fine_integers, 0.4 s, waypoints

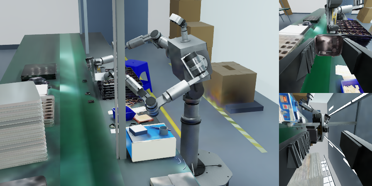R 640 -97 303, -13 96 24, 3 -24 97, 52. L 646 18 283, 14 -93 -34, -99 -14 0, 44. Base. Head 0 55. Camera 828 2116 931, -19 -92 -34, -98 20 0
64040,-9747,30279,1290,-18707,-23838,5228,64577,1849,28293,15845,-13716,11134,4410,0,0,0,-1,9595

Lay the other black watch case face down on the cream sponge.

64009,-9532,30766,1381,-18696,-23859,5274,63697,-4191,31335,15089,-13129,11652,3303,0,0,-11,-5,9608
